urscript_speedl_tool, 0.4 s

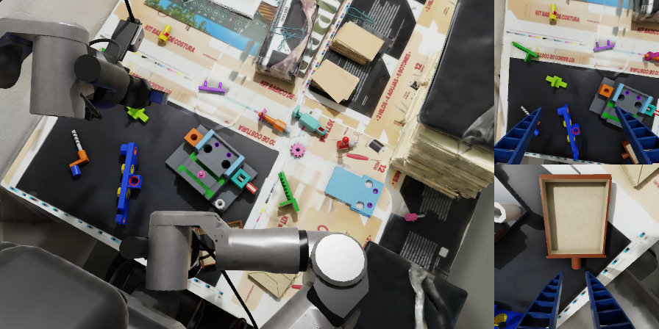R -133 907 1, 0 100 1, 21 1 -98, 32. L -222 722 309, 9 95 30, 96 0 -28, 102. Camera 971, 0 98 22, 100 0 0

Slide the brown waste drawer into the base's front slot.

speedl(in_tool([0.000, 0.001, 0.053, 0.00, 0.00, 0.01]), a=5) # right
rq_move(178) # right
speedl(in_tool([0.000, 0.000, 0.000, 0.00, 0.00, 0.00]), a=5) # left
rq_move(0) # left
